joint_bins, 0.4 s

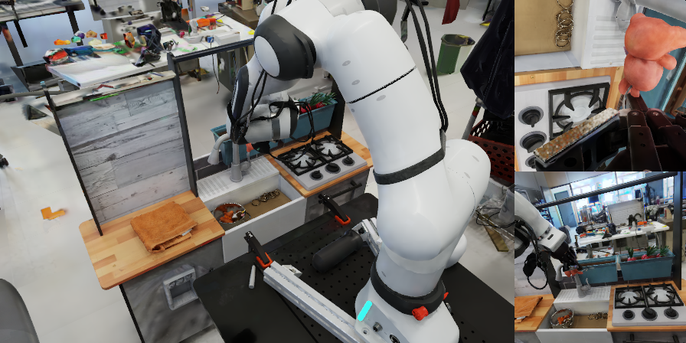R joints 19 42 -22 -119 28 185 60, 671 -102 330, 44 -22 -87, 90 18 40, 1. Camera -240 464 1072, 66 -39 -64, -51 -86 0

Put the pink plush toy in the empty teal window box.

110 168 127 214 127 83 141 0
